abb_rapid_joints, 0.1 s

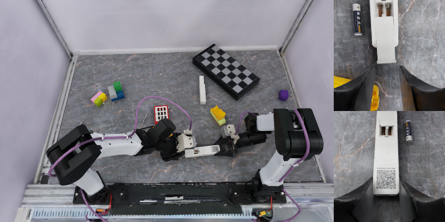R joints -1 99 33 -40 -68 -107, 180 -162 18, -9 93 -36, 99 10 0, 36. L joints -55 90 39 -2 19 24, 161 2 27, 6 -65 -76, -100 -8 -1, 35. Camera -164 13 955, 49 3 -87, 0 -100 -3
T_ROB_R: MoveAbsJ [-0.7,99.2,32.9,-40.4,-67.7,-107.3], vmax, fine, tool0;
T_ROB_R: g_MoveTo 35.9;
T_ROB_L: MoveAbsJ [-54.8,90.3,39.5,-2.4,19.0,24.4], vmax, fine, tool0;
T_ROB_L: g_MoveTo 35.2;

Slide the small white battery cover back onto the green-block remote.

T_ROB_R: MoveAbsJ [-0.5,99.2,33.3,-40.5,-66.3,-106.7], vmax, fine, tool0;
T_ROB_R: g_MoveTo 9.1;
T_ROB_L: g_MoveTo 10.5;
